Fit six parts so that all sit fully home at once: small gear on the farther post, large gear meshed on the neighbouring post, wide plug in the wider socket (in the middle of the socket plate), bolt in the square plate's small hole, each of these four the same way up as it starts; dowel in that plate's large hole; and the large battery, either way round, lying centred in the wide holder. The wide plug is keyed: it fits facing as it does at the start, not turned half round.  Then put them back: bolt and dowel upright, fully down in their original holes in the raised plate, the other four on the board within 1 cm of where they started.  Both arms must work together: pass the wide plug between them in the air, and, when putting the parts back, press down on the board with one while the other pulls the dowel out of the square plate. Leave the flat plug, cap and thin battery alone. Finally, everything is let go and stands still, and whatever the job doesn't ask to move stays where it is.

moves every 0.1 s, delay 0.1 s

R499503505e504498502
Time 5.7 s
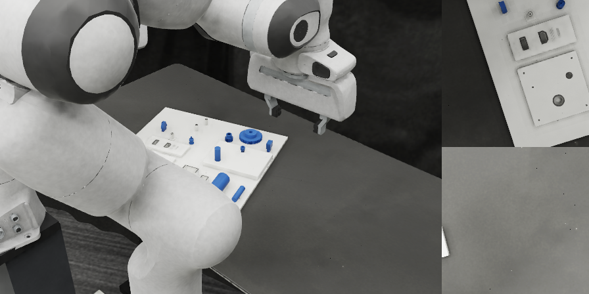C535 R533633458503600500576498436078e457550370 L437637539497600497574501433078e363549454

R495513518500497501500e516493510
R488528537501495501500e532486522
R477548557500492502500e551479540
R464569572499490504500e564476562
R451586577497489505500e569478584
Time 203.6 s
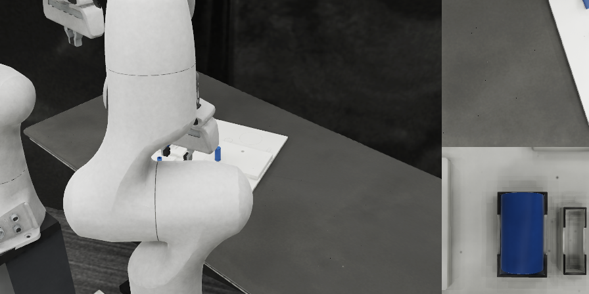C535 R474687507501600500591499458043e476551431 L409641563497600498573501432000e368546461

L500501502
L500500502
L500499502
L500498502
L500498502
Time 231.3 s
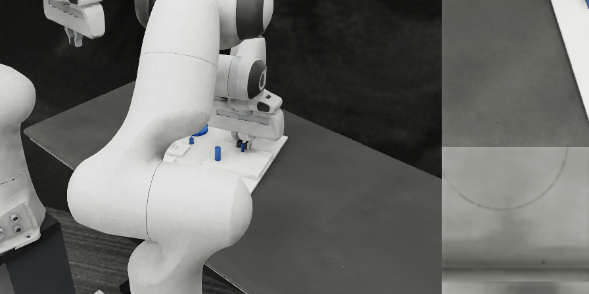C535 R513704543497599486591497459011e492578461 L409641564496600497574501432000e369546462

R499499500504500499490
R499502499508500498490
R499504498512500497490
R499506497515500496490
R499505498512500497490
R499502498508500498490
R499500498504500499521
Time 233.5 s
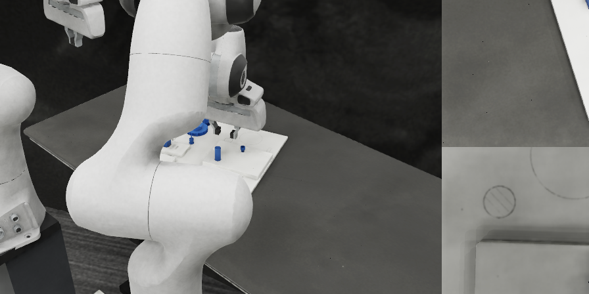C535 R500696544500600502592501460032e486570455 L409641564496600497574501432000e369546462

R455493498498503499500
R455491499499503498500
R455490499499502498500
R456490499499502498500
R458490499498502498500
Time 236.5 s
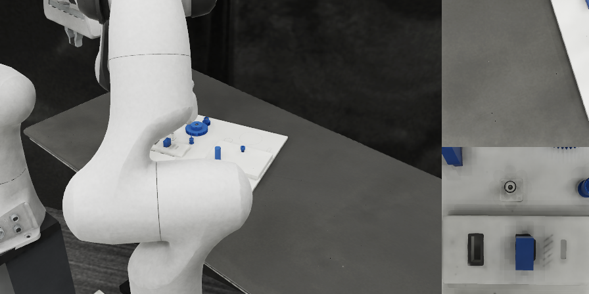C535 R461692545501600500591499458032e471568454 L409641564496600497574501432000e369546462

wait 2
R503509506
R507517514
R508525518
R508530521
R506528520
R504526517
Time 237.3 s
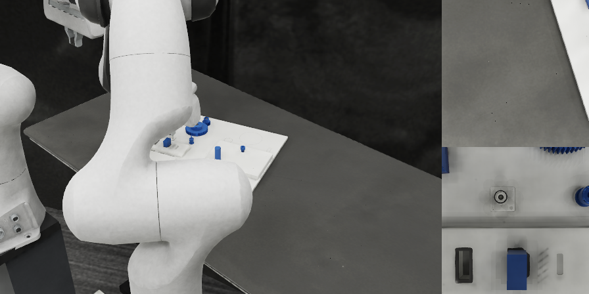C535 R463696547502600499590498457032e471571457 L409641564496600497574501432000e369546462

R502523514
R501520512
R501516510502498501500
R501515509502498501500
R501514509502498501500
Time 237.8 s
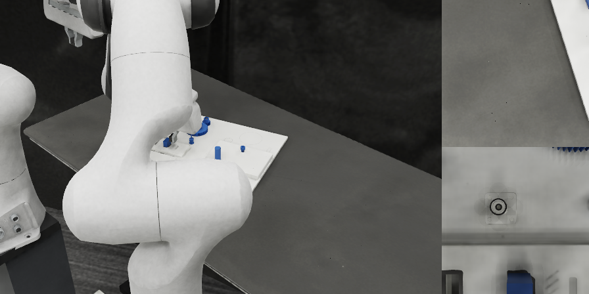C535 R463702549502600498590497458032e471576461 L409641564496600497574501432000e369546462

R501515509
R501516509
R501514509
R501511509
R501508509
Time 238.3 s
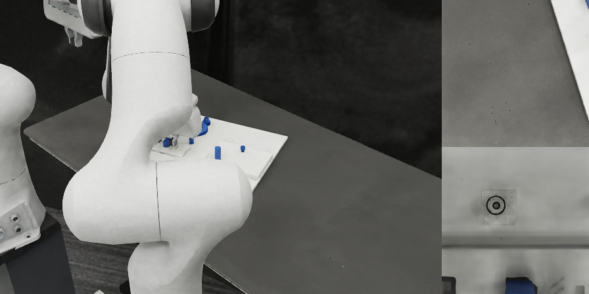C535 R463705549502600498591497458032e471577462 L409641564496600497574501432000e369546462

R501507509
R501506508
R501505505
R501503503
hold
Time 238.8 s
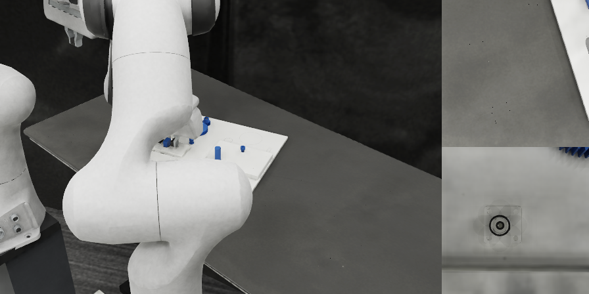C535 R464707551502600500591498459032e471579463 L409641564496600497574501432000e369546462

R498499499
R497498499
R498498498
R499498498
R500498498
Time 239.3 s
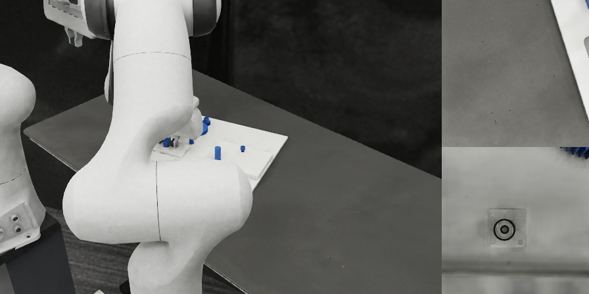C535 R463707551501600500591499459032e471580464 L409641564496600497574501432000e369546462

R501498498
R501498498
R500498498
R500498498
R500498498
R500498498
R500498498
R500498498
R500499498
R500500498
R500500498
R500500498
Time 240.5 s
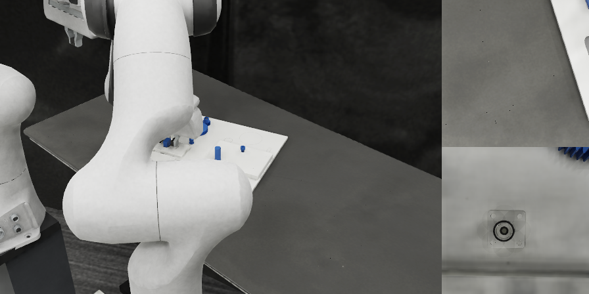C535 R463707551501600500591499459032e471580463 L409641564496600497574501432000e369546462

hold
R500500499500500501467
R500500500500500501467
R499500500500500501483
R499500501500500500489
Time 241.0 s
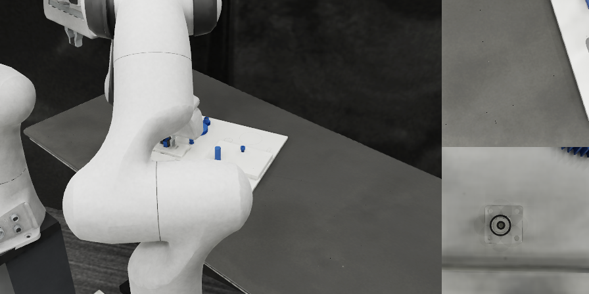C535 R463707551501600500591499459011e472579463 L409641564496600497574501432000e369546462

R499500501500500500489
R500500501500500500489
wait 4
R500497500
R500493499
R500490499
R500487498
R499477498
R499468498
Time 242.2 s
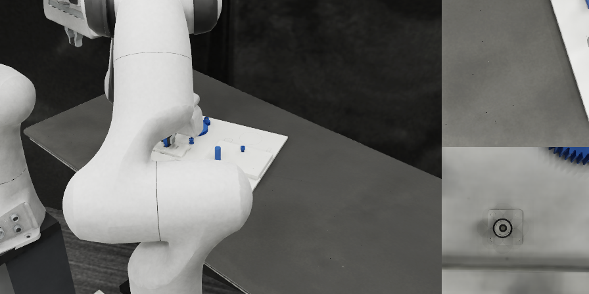C535 R464704551501600501591499459011e472578462 L409641564496600497574501432000e369546462

R504460498
R510457496
R524470494
R538484492
R544496492
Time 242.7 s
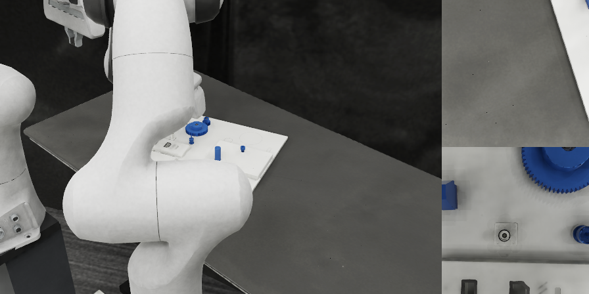C535 R468690552501600502591500460011e474571457 L409641564496600497574501432000e369546462

R548503492498500500490
R548505493
R545503495499499500490
R545502496
R545502496
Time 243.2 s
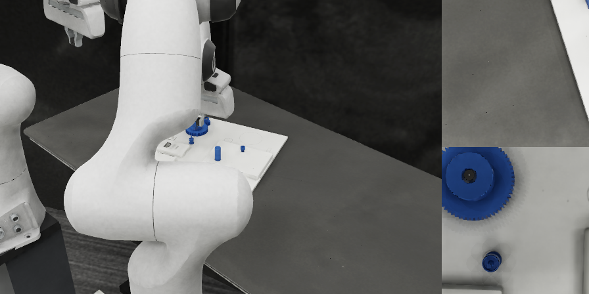C535 R485691550501600500592499460011e480570456 L409641564496600497574501432000e369546462

R544502496
R545502496500500501490
R546502497
R544502498500499500490
R545503499
